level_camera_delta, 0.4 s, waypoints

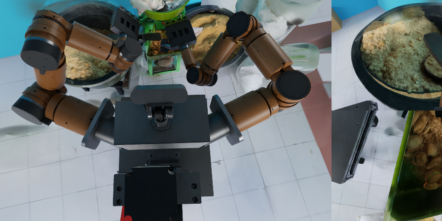R 11 959 637, -15 99 6, -36 0 -93, 27, tips -94 -80 143, -89 -105 146, -65 -121 143, -37 -90 42, -19 -109 35. L -230 926 646, -48 88 -4, -41 -18 90, 25, tips -94 78 145, -101 119 144, -61 115 141, -37 91 42, -18 109 36. Camera 1591, -1 97 25, 100 1 0

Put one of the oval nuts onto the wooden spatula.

R506517507495503493499i499499500r500500500l500500500 L500501500500500500498t500500500i500501501m500500500r500500500l500500500
